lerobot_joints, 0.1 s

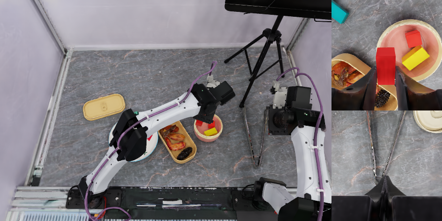R joints -12 60 56 -59 -5 -10, 216 -335 157, 47 0 -88, 0 -100 0, 0. L joints -59 133 124 -63 -21 -34, 295 -99 100, 46 -7 -89, -34 -94 -10, 25. Camera -169 7 969, 49 3 -87, 1 -100 -3
{"right_j1.pos": -11.6, "right_j2.pos": 59.7, "right_j3.pos": 55.9, "right_j4.pos": -58.8, "right_j5.pos": -5.0, "right_j6.pos": -9.8, "right_grip.pos": 0, "left_j1.pos": -58.7, "left_j2.pos": 132.6, "left_j3.pos": 124.2, "left_j4.pos": -63.0, "left_j5.pos": -20.6, "left_j6.pos": -33.9, "left_grip.pos": 29}

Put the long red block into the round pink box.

{"right_j1.pos": -11.6, "right_j2.pos": 59.7, "right_j3.pos": 55.9, "right_j4.pos": -58.8, "right_j5.pos": -5.0, "right_j6.pos": -9.8, "right_grip.pos": 0, "left_j1.pos": -60.1, "left_j2.pos": 135.4, "left_j3.pos": 129.7, "left_j4.pos": -66.6, "left_j5.pos": -23.7, "left_j6.pos": -35.5, "left_grip.pos": 0}
